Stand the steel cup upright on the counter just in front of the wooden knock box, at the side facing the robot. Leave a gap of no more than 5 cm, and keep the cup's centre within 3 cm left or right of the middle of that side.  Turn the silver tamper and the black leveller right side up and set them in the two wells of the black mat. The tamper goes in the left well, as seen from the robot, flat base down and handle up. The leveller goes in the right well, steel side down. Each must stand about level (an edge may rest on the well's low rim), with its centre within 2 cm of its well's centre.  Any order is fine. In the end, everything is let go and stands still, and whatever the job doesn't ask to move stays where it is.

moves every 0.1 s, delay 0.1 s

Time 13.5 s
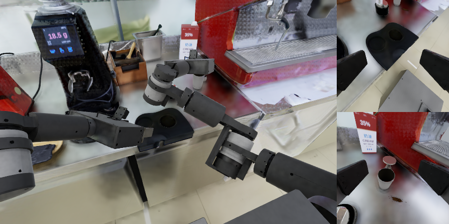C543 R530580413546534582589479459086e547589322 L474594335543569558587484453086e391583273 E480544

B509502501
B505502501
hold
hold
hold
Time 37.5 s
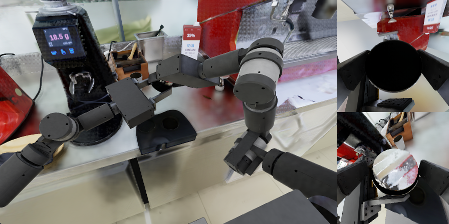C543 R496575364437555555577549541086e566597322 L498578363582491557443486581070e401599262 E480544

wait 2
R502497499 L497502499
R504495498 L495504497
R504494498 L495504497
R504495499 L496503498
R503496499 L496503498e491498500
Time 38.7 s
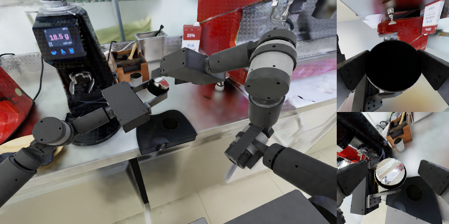C543 R498571362437554555577549541086e567594324 L494581361582490557443486581070e396600260 E480544

R502498499 L498502499
R502498500 L498501499
R502498500 L498502499
R502498499 L498502499
R502498499 L498502499
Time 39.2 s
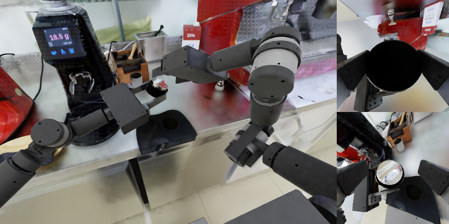C543 R499570362437554555577549541086e567593325 L493581360582490557443486581070e396601260 E480544

R502498500 L498501499
R502498500 L498501498
R502498499 L498502498
R501497499 L497502499
R501497500 L498502499
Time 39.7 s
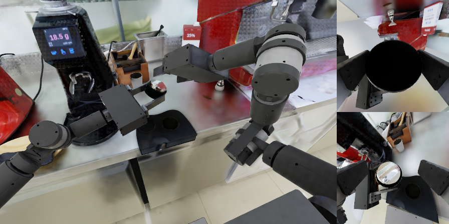C543 R500569362437554555577549541086e567592325 L492582360582490557443486581070e395601259 E480544

R502498500 L498501499
Le496497501
Le496497501
hold
hold
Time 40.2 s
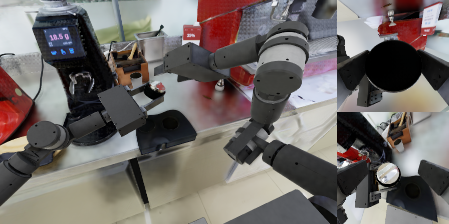C543 R501568362437554555577549541086e566591326 L492583359582490557443486581070e394601259 E480544

hold
L501500499501500501490e500499501
L504500498504501504490e501498501
L507501496507501507490e502497502
L510501495511502510490e502496503
L512503493515503514490e503495504
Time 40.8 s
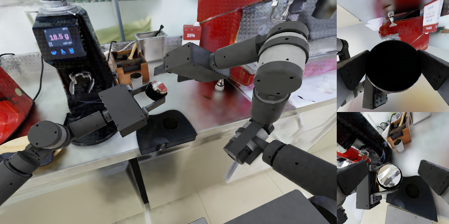C543 R501568362437554555577549541086e566591326 L494583358584493554446472579070e394600260 E480544

L514503491517503516490e504495505
L515505490520504519490e504494505
L517506490523505521490e505492506
L516507490525505522490e505492506
L516509490527506524490e505491506
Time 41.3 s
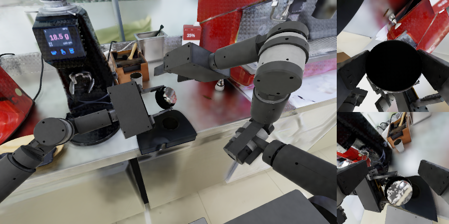C543 R501568362437554555577549541086e566591326 L502586353588505546471428563070e397597263 E480544

L515510490529507525490e506490507
L513511491530508525490e506490507
L511512493531508526490e507490507
L509512495531509527490e507490507
L506512496531510527490e508489507
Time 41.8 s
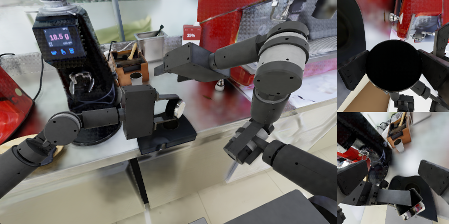C543 R501568362437554555577549541086e566591326 L509592349588525540521403512070e400592266 E480544

L504512498531510527490e507489506
L502511500530510526490e507489506
L500509502529510526490e507489505
L497508503528510525490e507490505
L496507504526510524490e506490504
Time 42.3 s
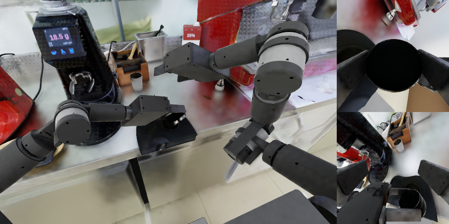C543 R501568362437554555577549541086e566591326 L508598349578545543562439452070e404586269 E480544

L495505505524510523490e507490504
L495503506522509521490e507491504
L494502507519508519490e505492503
L494501506517508517490e505492503
L494500505514506515490e504494502
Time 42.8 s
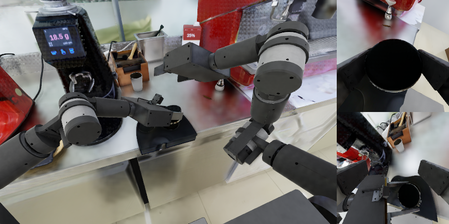C543 R501568362437554555577549541086e566591326 L505600352567556549566485427070e407582271 E480544

L495499505511504512490e504495502
L497499504508504508490e503496501
L498500502504502504490e501498501
Le501499500
hold
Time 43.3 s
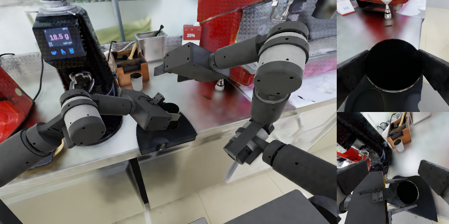C543 R501568362437554555577549541086e566591326 L504600353563557552564499423070e408580271 E480544

hold
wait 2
L502504502
L503507503
L502506502
L502506501e507508498
